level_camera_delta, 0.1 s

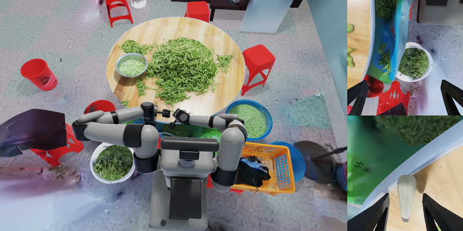R 68 1201 609, 23 94 25, -73 0 69, 40. L -129 1035 513, -2 100 0, 0 0 -100, 89. Camera 1219, 0 88 47, 100 0 0

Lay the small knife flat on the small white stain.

R500507499499500500501
